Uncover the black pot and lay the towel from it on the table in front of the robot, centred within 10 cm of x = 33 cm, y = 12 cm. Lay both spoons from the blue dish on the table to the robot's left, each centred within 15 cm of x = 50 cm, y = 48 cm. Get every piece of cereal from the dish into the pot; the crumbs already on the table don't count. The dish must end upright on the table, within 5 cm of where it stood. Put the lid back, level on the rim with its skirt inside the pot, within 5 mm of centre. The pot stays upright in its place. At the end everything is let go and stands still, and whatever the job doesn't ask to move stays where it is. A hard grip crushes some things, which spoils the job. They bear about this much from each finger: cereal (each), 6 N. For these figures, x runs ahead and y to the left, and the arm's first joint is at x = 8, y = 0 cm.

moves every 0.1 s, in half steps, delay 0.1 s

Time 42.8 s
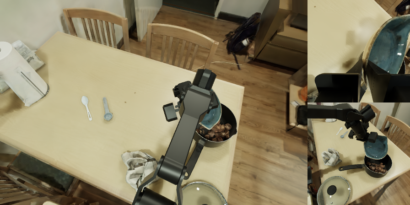C559 R533645330511589544594476524004

R419534518492462461496
R404540529494458456496
R398556535493456454497
R403568533495458455496
R419590527495466461496
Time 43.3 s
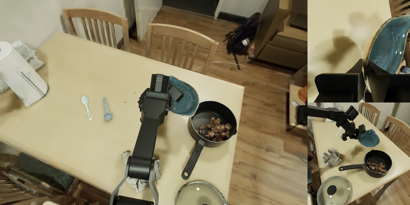C559 R511655336525585547565449557004

R432610522495472466496
R458612513498482479496
R476608505498490487496
R493578502
R500554497
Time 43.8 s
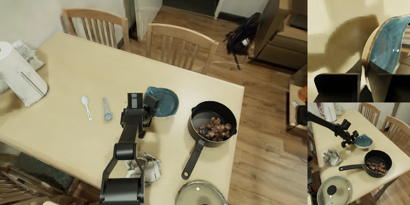C559 R499680339533580550541440569005

R501534499
R501528499
R501518499
R501510496
R501506496499500501516
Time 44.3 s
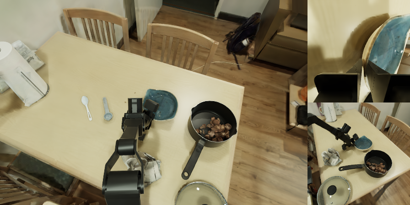C559 R499686340533579551540439568005

R501506496499500501516
R501504496497500500514
R500508494
R500506497
hold
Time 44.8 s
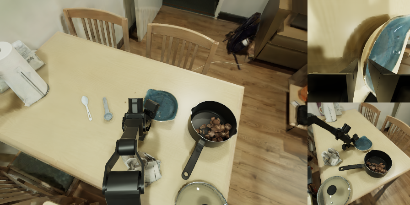C559 R499686340533579551541439568019

hold
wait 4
R492480488
R485462475
R485428475
R486408479
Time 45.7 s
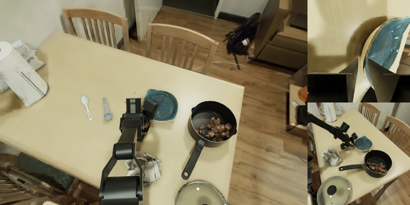C559 R497682337533580551540440569019

R499396475506508503500
R511396467509516505500
R525416439516530512540
R536434419522542517540
R544466397527550524540
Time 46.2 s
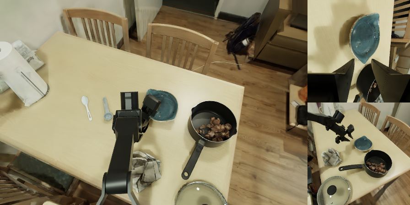C559 R500657324538577552556436553055

R548482390530552530525
R548500384531554531511
R549506386531554531500
R548508384530554530500
R548508384528556528500
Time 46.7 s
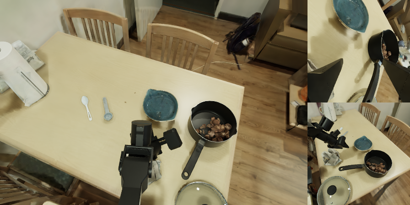C559 R511655299544573552583445508080

R547508386528558525500
R549510383530560524500
R549508383529566518500
R549510383526570513500
R548508384526566516500
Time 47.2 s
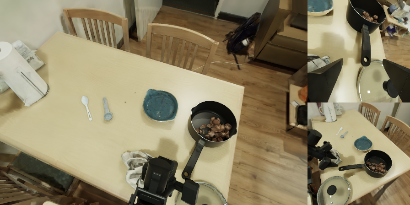C559 R523657266559569541577467445080

R549510383529562521500
R544510392529554521500
R540508399528550520500
R530504425522538514500
R521504447516526512500
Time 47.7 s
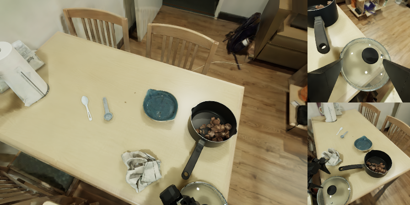C559 R533659241564572528544496410080

R510502477507512507500
R504500493
hold
hold
hold
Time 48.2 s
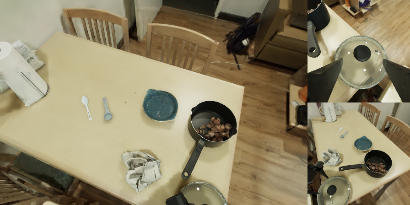C559 R535660238563573527540499408080

hold
R514520505
R527538511
R538546515
R540548515
R539540516
R535538515
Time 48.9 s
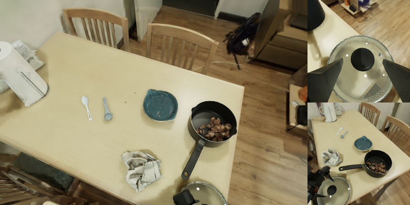C559 R543670241563573526539500408080

R519522509
R506508503
R500502500500500500460
R501500499500500500460
R499500499500500500471
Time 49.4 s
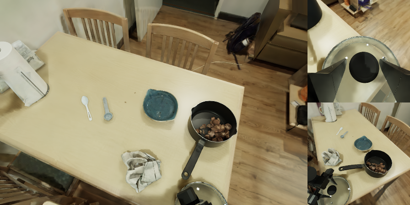C559 R545673242563573527539500408058

R500500500500500500487
R500500500500500500487
R500500500500500500487
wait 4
R500476500
R500452500
R503414508
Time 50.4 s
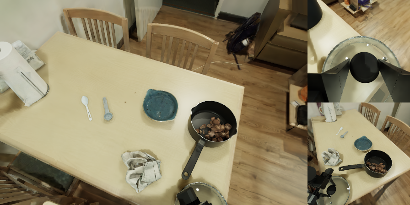C559 R545671242562574526539500408050

R506392514501498499490
R513386539501492496490
R517390559503488494490
R520412591504482496490
R527434605504480496490
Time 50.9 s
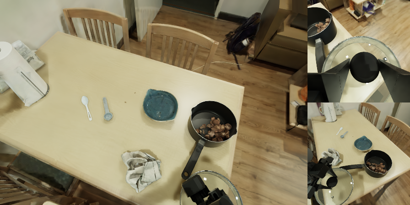C559 R548647252562572531546500411050

R530464622504476496490
R533478624505476494490
R533488627505476494490
R532488629505476494490
R532488629505476494490
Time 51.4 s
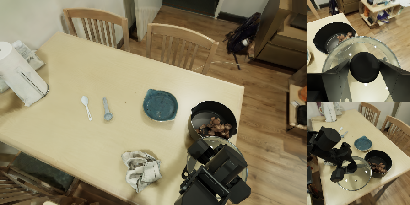C559 R556641282556570545562500422050

R532490629504476493490
R532490629504474493490
R531490630505474494490
R529498620504480496490
R527506611503488497490
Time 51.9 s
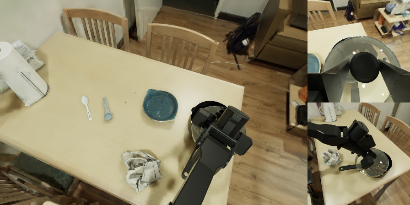C559 R564642314547566558578500437050

R520512583501494499490
R516510557
R508502526
R503496508
R501492501
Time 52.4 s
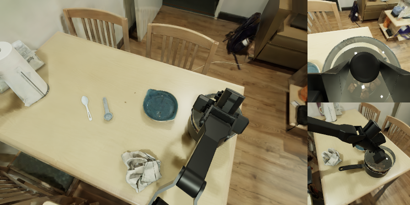C559 R567646329545566560581499441050

R503492500
R503492500
R501492501
R500494500
R500496500
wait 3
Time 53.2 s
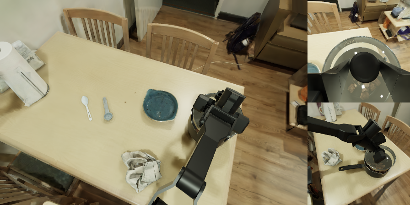C559 R567645329545566561581499441050

hold
R500512500
R500520497
R500528497
R500530497497500503490
R500526500492500506490
R501526501489500509490
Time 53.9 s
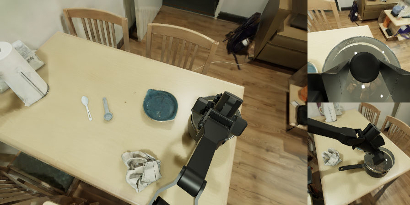C559 R567650328545567560580499440050

R503526503490500508490
R504526504492500506490
R504526504493500505490
R503526506494500503490
R502518504
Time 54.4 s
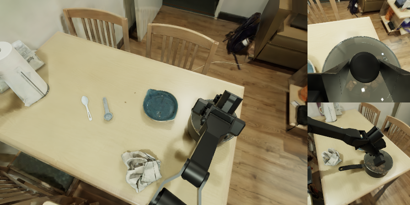C559 R568656329541573555580499440050

R500506500
hold
hold
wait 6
R499502501500500500520
R501500501500500500520
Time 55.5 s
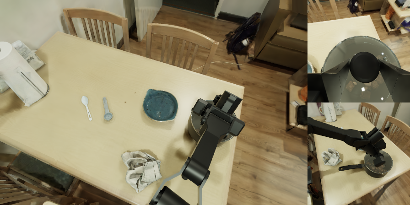C559 R568657329541573554580499440053

R500500500500500500516
hold
hold
hold
hold
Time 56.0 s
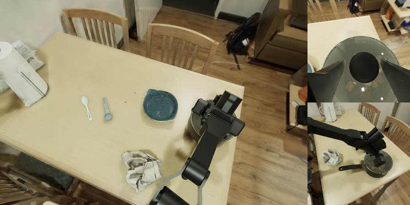C559 R568657329541573554580499440070

R492480488500500500510
R485462478500500500510
R473436465500500500505
R467422456
R471434463
R479452473
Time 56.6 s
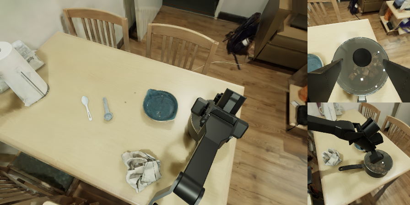C559 R563644323541573554580499440080

R489476485
R496492496
hold
hold
hold
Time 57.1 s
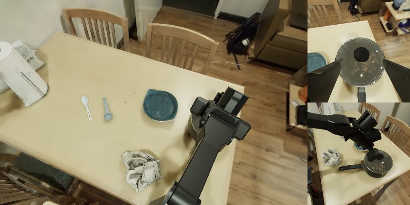C559 R561639320541573554580499440080

hold
hold
hold
hold
hold
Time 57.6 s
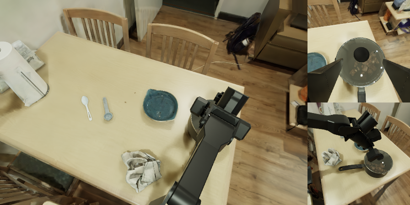C559 R561639320541573554580499440080

hold
hold
hold
hold
hold
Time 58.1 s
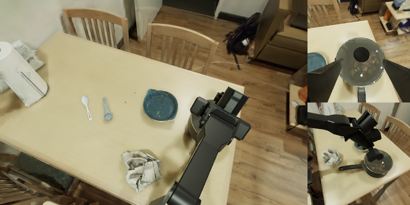C559 R561639320541573554580499440080

done
